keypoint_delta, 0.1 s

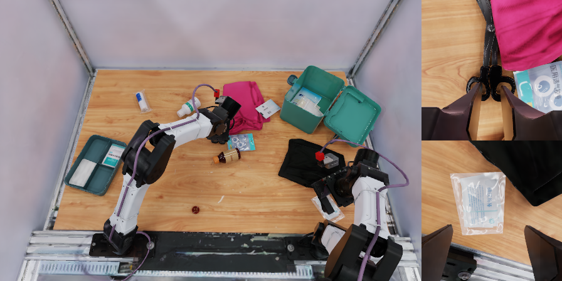R 394 925 304, -8 97 25, 90 -4 44, 85. L 22 954 570, 9 85 53, 99 -1 -16, 23. Camera 979, -1 87 50, 100 1 0

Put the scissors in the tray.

R496507496483492497489502506 L499507499502502495493501497
